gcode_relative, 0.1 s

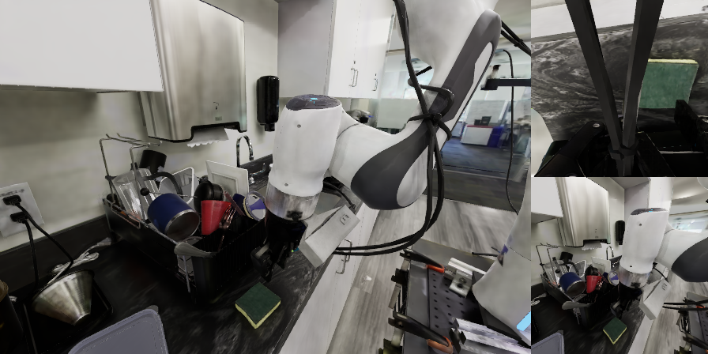R 438 268 104, 20 -5 -98, 13 99 -3, 44. Camera 247 570 441, 54 -77 -34, -82 -58 0

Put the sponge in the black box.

G91 G1 X0.4 Y-0.9 Z0.0
